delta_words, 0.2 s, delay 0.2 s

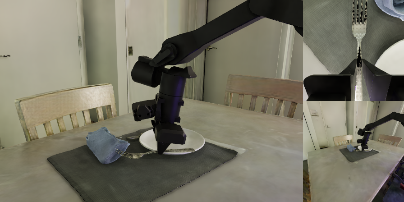R 23 261 562, -16 99 4, -8 -5 100, 7. Camera 320, 0 24 97, 100 0 0

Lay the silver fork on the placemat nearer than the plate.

R right 51 down 5 away 25 tipaway 1 ccw 17 close 7
